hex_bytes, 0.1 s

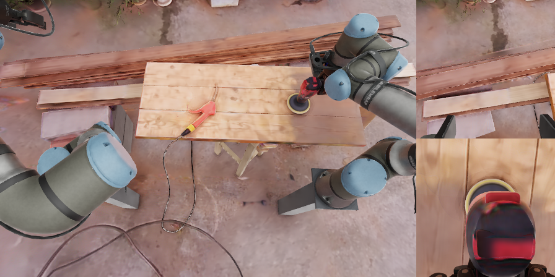R 434 846 542, 0 100 0, -6 0 100, 42. L -536 593 598, 3 87 49, 100 0 -6, 88. Camera 1714, 0 93 36, 100 0 0

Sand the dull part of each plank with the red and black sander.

8097FD805800800800F9F800800800800800800000
